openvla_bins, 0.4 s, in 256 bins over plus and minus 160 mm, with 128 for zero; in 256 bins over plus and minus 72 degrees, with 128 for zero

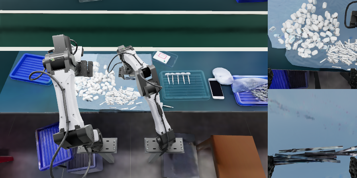R -21 -75 1105, 10 49 86, 99 1 -13, 93. L -247 -83 760, -4 1 100, 100 -2 4, 94. Camera 945, 1 -49 -87

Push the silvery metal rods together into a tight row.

136 129 128 128 128 128 255 128 128 128 128 128 128 255
